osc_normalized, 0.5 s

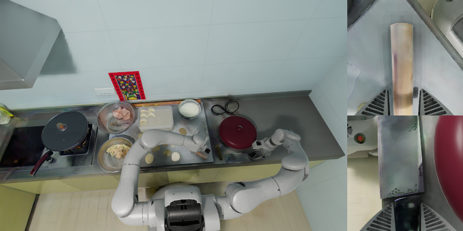R 382 -566 30, 2 20 -98, 100 -6 1, 36. L 441 -135 52, 19 1 -98, -76 64 -14, 45. Camera -85 24 1330, 55 -2 -83, -6 -100 -2

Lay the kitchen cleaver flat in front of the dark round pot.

[-0.002, -0.002, -0.024, 0.000, 0.000, 0.000, 1.00, 0.012, 0.005, -0.042, 0.000, 0.000, 0.000, 0.23]
